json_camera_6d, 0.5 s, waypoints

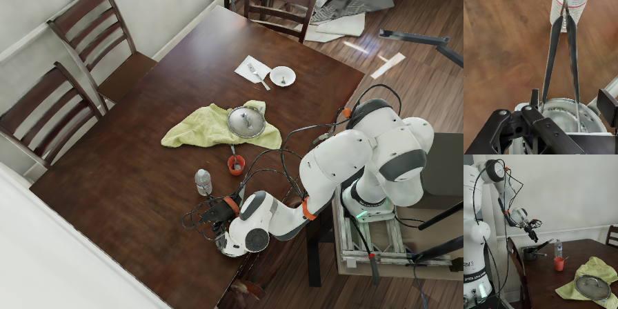R -31 239 1216, -31 0 95, 82 -51 26, 66. Camera 1363, 0 -46 -89
{"arm": {"position": [-0.031, 0.239, 1.216], "rotation": [-0.485, -0.860, -0.159, 0.819, -0.510, 0.262], "gripper": 0.066}}

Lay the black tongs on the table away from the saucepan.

{"arm": {"position": [-0.047, 0.238, 1.278], "rotation": [-0.466, -0.872, -0.149, 0.835, -0.489, 0.252], "gripper": 0.066}}
